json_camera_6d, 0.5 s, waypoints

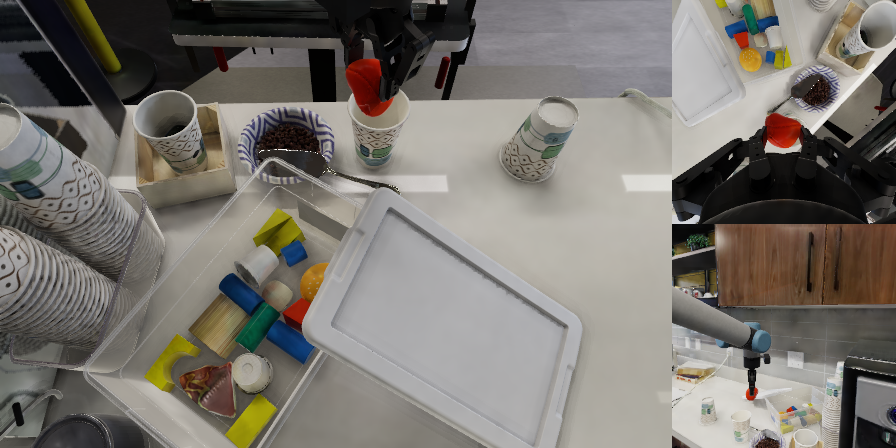R 40 -172 489, 1 45 89, -65 -68 35, 47. Camera 579, -1 -45 -89
{"arm": {"position": [0.040, -0.172, 0.489], "rotation": [-0.762, 0.583, -0.282, -0.647, -0.677, 0.349], "gripper": 0.047}}

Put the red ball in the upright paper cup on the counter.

{"arm": {"position": [0.059, -0.219, 0.504], "rotation": [-0.642, 0.689, -0.337, -0.766, -0.570, 0.296], "gripper": 0.007}}
